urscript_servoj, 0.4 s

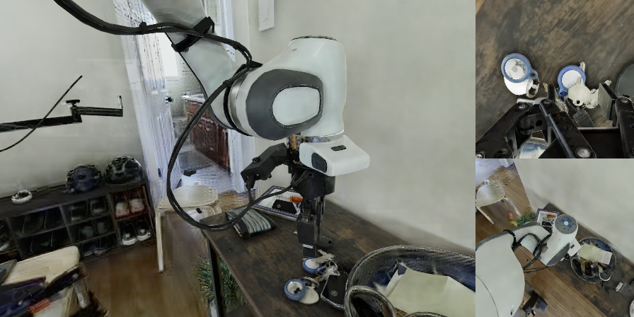R joints -17 25 11 -122 -9 147 52, 575 -56 58, 1 0 -100, 79 62 1, 48. Camera 299 -362 370, 39 86 -33, 90 -44 -7
servoj([-0.3007, 0.4310, 0.1944, -2.1216, -0.1619, 2.5725, 0.9054])
rq_move(116)

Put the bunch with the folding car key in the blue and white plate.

servoj([-0.2817, 0.4890, 0.1733, -2.1141, -0.1770, 2.6181, 0.9335])
rq_move(117)
